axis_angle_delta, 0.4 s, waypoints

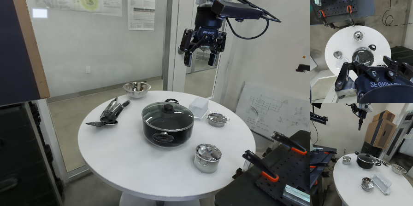R 397 157 388, 4 5 -100, 15 99 5, 85. Camera 36 571 519, 74 -51 -44, -56 -83 3

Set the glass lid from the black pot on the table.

position: 15.9 -3.4 -8.3; rotation: -0.21 -0.91 0.36 15.1
